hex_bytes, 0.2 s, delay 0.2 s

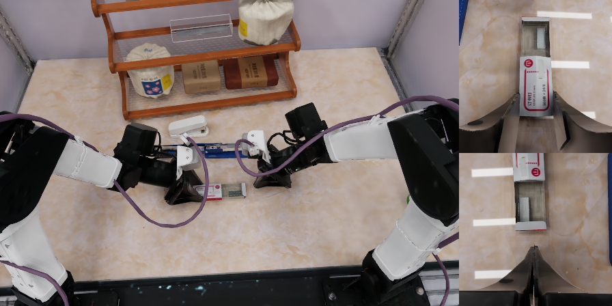R 64 712 392, -80 61 -3, -1 3 100, 0. L -71 722 380, 90 44 4, 7 -6 -100, 38. Camera 745, 0 83 56, 100 0 0

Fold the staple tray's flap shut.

8098028017F98057FEFFF80180480A8008008009AF
